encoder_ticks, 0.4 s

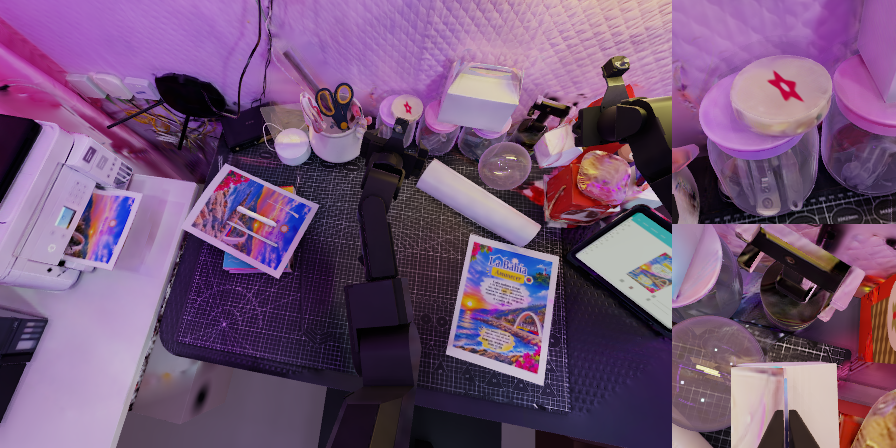R joints -70 21 66 -54 -64 -15 62, 683 -176 233, 49 11 -87, 24 -97 2, 2. L joints 36 9 22 65 -21 -26 -28, 670 170 160, 91 -15 -39, -19 -98 -6, 95. Camera 232 195 828, 30 12 -94, 15 -99 -8
1250,2286,2800,1430,1319,1879,2759,2,2456,2153,2296,2785,1807,1752,1724,95

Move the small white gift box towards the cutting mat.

1250,2294,2797,1420,1317,1877,2759,0,2501,2143,2268,2692,1842,1826,1743,95
